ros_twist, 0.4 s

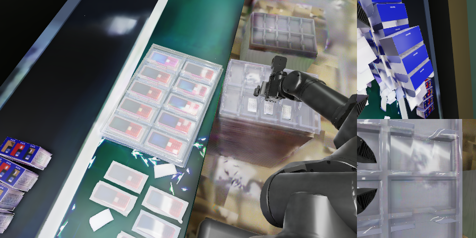R -19 -788 -123, 2 -42 -91, -100 -5 0, 39. L 263 325 373, 78 -23 -58, -28 -96 1, 94. Camera 190 -130 766, 13 -43 -89, -96 -29 0

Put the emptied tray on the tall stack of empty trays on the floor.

right_twist: {linear: {x: -0.001, y: 0.026, z: 0.165}, angular: {x: 0.00, y: 0.00, z: 0.00}}
right_gripper: {position: 0.040}
left_twist: {linear: {x: 0.000, y: 0.000, z: 0.000}, angular: {x: 0.00, y: 0.00, z: 0.00}}
left_gripper: {position: 0.094}
